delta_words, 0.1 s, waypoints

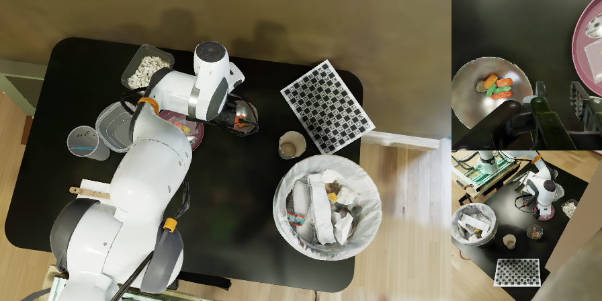R -37 1042 352, 0 99 -11, -98 2 18, 30. Camera 1188, 0 98 22, 100 0 0

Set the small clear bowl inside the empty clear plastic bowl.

R right 6 up 5 away 11 tipaway 3 ccw 7 open 1
